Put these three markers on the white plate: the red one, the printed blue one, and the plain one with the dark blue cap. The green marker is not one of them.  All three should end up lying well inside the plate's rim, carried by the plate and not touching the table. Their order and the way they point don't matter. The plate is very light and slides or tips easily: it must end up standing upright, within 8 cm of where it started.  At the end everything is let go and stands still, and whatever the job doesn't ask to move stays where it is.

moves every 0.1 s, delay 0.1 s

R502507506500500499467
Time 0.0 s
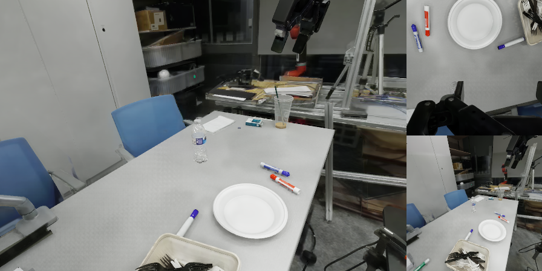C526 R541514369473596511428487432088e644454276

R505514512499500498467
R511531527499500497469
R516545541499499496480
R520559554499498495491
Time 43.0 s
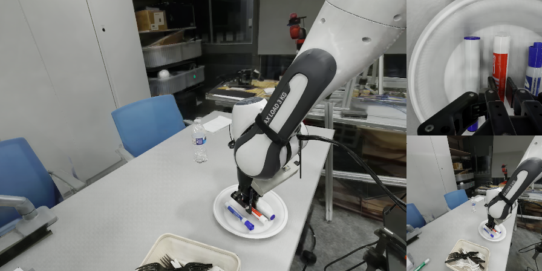C526 R527626374504600499416503445017e579476316

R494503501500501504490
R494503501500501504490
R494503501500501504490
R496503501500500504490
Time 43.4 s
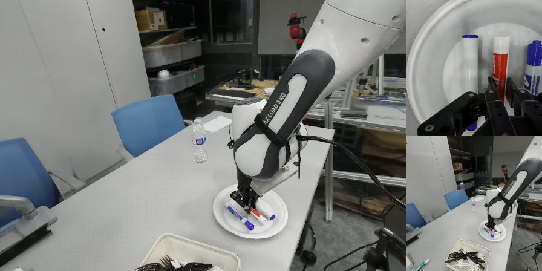C526 R526626374503600499416502446017e579476316

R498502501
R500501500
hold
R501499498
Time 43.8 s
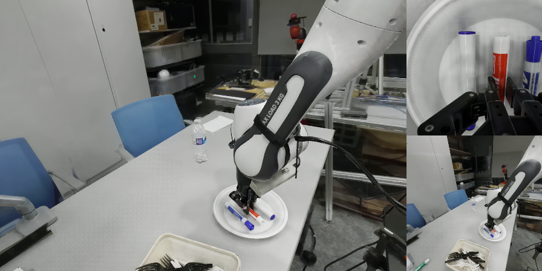C526 R525627375500600499416500446017e579477317

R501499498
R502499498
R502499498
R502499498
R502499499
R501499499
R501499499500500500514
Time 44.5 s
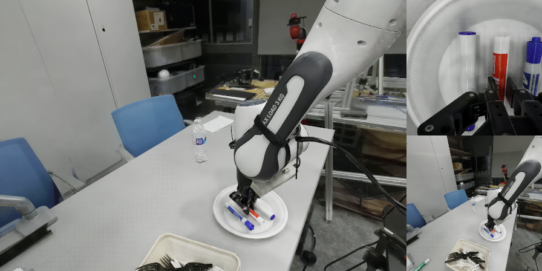C526 R525627374500600499416499446017e579477317

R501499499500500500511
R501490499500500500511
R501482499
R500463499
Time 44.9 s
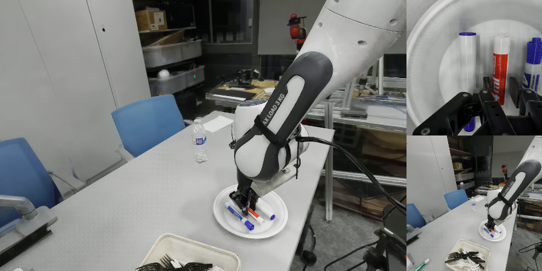C526 R525627374500600499416499446028e580476317

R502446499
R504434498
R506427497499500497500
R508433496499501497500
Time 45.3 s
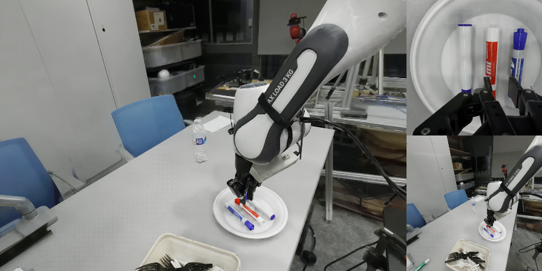C526 R523614375497600499417497445027e585470314

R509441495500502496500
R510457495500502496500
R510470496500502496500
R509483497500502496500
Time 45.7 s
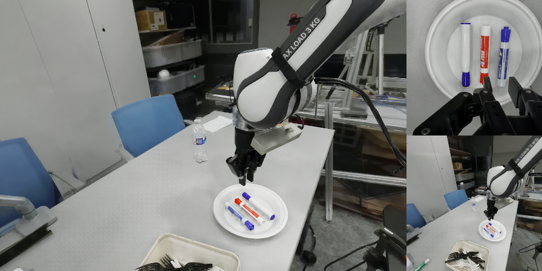C526 R523597375497600499417496444027e594463309

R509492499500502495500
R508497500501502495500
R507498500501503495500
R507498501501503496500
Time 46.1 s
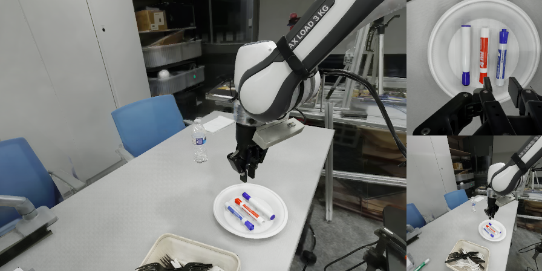C526 R524595374497600498417496444027e596462307

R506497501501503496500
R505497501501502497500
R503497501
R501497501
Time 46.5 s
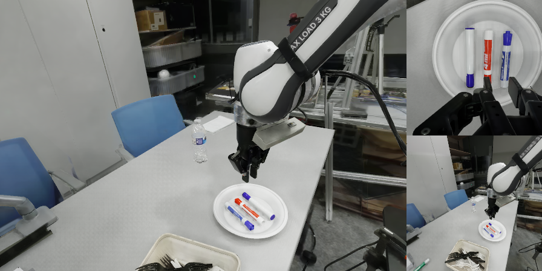C526 R525595374500600499416499445027e596462307

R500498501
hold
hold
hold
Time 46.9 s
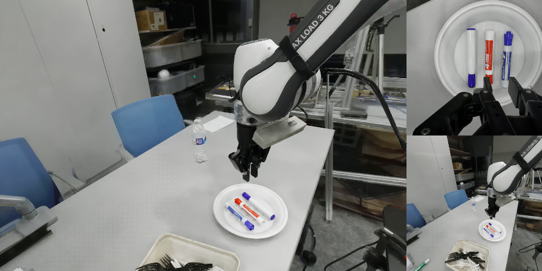C526 R526594374500600499416500446027e596461307

hold
hold
hold
hold
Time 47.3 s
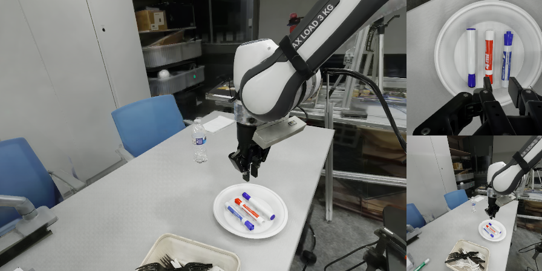C526 R526594374500600499416500446027e596461307

hold
hold
hold
hold
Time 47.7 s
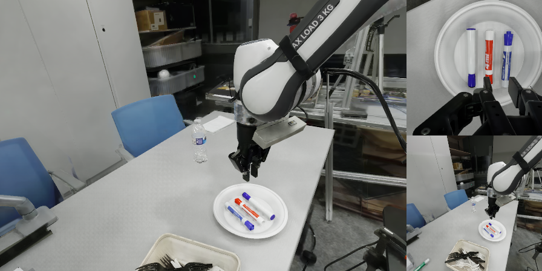C526 R526594374500600499416500446027e596461307

hold
hold
hold
hold
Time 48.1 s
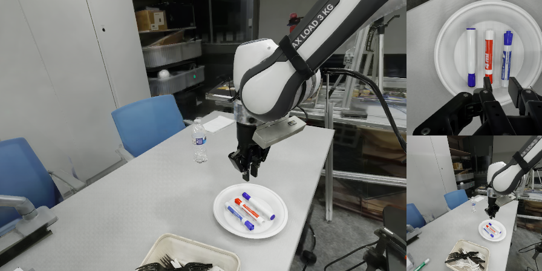C526 R525594374500600499416500446027e596461307

done
